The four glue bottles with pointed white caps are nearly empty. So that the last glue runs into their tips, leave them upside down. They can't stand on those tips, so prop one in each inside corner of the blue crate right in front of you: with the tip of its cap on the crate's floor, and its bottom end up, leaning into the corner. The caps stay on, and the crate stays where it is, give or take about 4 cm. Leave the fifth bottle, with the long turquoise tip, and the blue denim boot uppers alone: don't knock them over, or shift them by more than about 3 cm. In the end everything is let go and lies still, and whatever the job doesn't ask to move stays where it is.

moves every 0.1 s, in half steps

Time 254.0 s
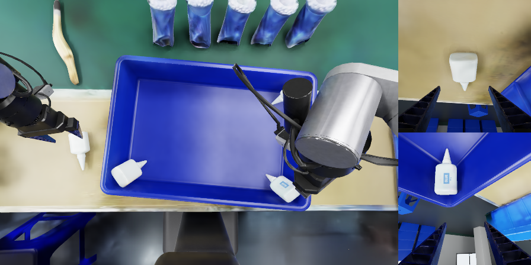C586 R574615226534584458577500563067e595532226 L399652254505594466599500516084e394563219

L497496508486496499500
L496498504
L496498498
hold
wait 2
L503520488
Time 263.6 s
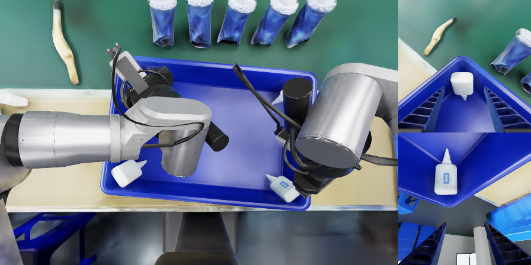C586 R574615226534584458577500563067e595532226 L460624296449560562577500563068e437551242

hold
hold
hold
hold
hold
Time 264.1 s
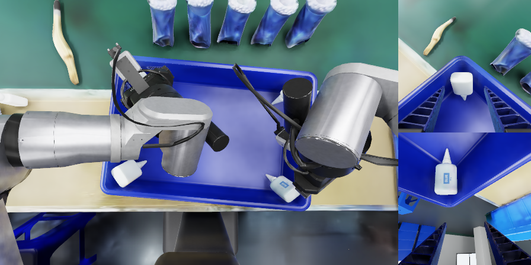C586 R574615226534584458577500563067e595532226 L460623296449560562577500563068e437551242

hold
hold
hold
hold
hold
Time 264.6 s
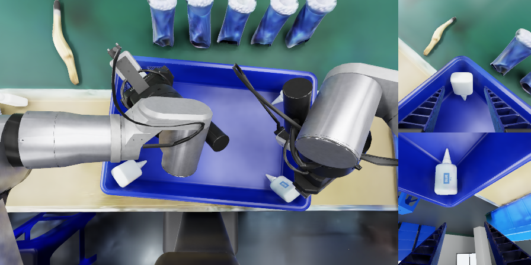C586 R574615226534584458577500563067e595532226 L460623296449560562577500563068e437551242

done
